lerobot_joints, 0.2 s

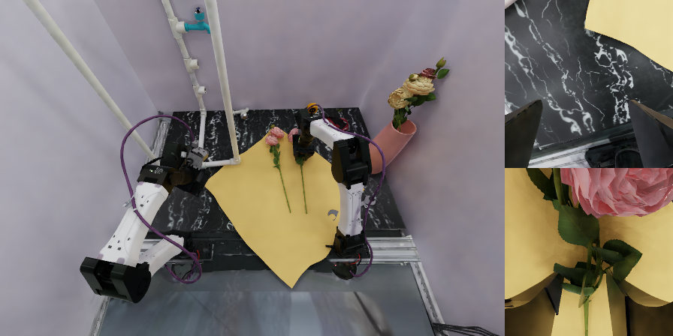R joints 14 127 101 -53 3 16, 426 -197 23, 19 -1 -98, -3 -100 0, 43. L joints -10 59 56 -58 0 18, 218 278 160, 48 -7 -87, -43 -89 -16, 86. Camera -122 25 852, 51 2 -86, 0 -100 -2
{"right_j1.pos": 14.4, "right_j2.pos": 127.3, "right_j3.pos": 100.6, "right_j4.pos": -52.8, "right_j5.pos": 2.7, "right_j6.pos": 15.8, "right_grip.pos": 50, "left_j1.pos": -10.2, "left_j2.pos": 58.7, "left_j3.pos": 55.8, "left_j4.pos": -57.9, "left_j5.pos": -0.4, "left_j6.pos": 17.9, "left_grip.pos": 100}

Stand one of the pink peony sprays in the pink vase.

{"right_j1.pos": 14.4, "right_j2.pos": 127.3, "right_j3.pos": 100.6, "right_j4.pos": -52.8, "right_j5.pos": 2.7, "right_j6.pos": 15.8, "right_grip.pos": 0, "left_j1.pos": -10.2, "left_j2.pos": 58.7, "left_j3.pos": 55.8, "left_j4.pos": -57.9, "left_j5.pos": -0.4, "left_j6.pos": 17.9, "left_grip.pos": 100}
